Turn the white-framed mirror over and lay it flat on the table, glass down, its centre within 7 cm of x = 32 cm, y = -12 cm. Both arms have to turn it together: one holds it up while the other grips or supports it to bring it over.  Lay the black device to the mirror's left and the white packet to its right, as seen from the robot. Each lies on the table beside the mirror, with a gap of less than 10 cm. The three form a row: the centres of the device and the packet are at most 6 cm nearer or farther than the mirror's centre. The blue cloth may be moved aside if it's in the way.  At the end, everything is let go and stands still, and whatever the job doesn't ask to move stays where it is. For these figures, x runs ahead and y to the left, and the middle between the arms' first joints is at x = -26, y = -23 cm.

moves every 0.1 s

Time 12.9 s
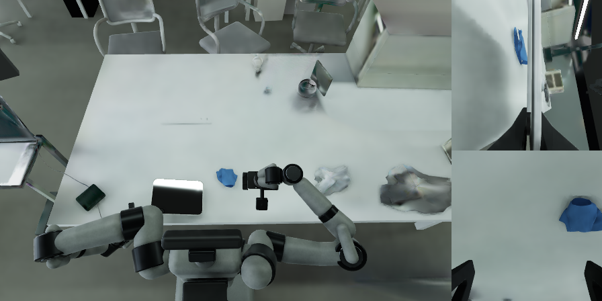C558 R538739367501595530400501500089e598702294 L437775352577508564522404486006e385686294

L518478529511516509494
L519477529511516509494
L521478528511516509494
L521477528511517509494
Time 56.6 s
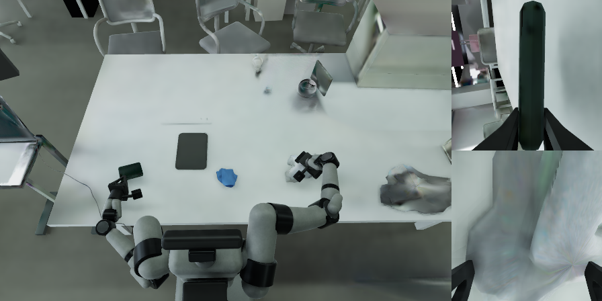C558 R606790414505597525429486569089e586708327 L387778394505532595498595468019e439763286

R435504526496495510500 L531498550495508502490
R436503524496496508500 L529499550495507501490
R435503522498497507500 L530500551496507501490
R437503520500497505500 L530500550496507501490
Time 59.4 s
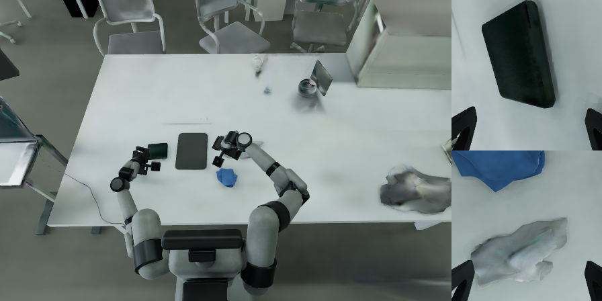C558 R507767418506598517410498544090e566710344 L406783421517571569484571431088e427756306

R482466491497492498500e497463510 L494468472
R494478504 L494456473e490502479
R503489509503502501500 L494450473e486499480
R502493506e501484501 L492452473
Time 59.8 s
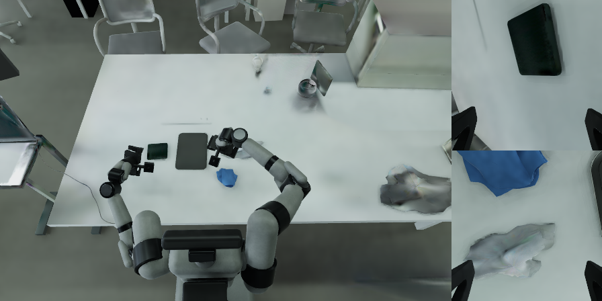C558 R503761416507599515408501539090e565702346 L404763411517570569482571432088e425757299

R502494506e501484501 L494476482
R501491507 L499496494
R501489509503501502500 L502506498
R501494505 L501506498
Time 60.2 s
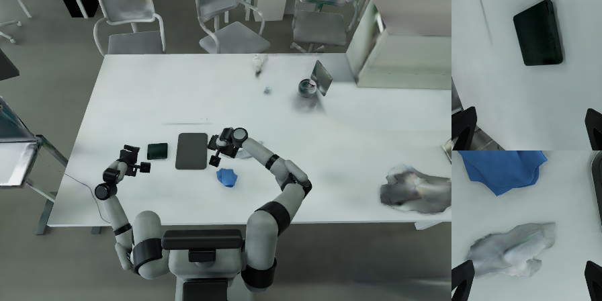C558 R503760416507598516408500539090e565700346 L403758408516570569482571432088e424757297

R500498502 L500505499
R499498501 L500504499
L500503499
L500502499
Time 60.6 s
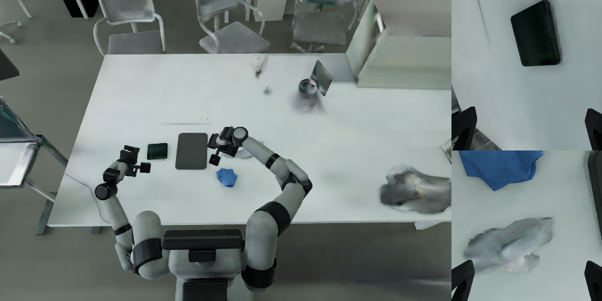C558 R503759417506598517408499539090e565699346 L403759408516571569482571431088e424757297

hold
hold
hold
hold
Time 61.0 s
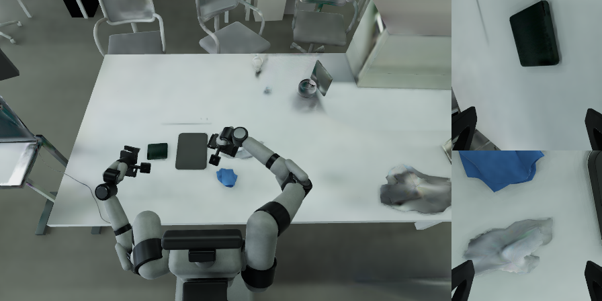C558 R503759417506598517408499539090e565699346 L403759408516571568482570431088e424757297

hold
hold
hold
hold
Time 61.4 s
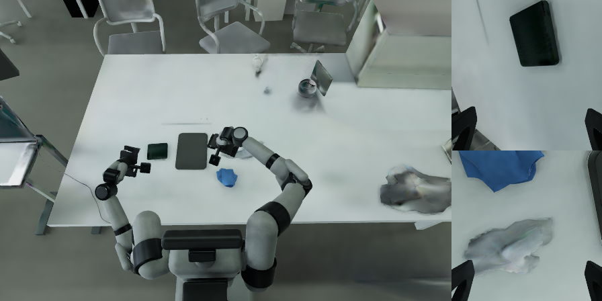C558 R503759417506598517408499539090e565699346 L403759408516571568482570431088e424757297

hold
hold
hold
hold
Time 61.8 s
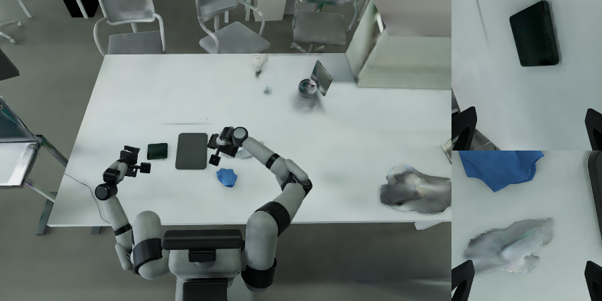C558 R503759417506598517408499539090e565699346 L403759408516571568482570431088e424757297

done
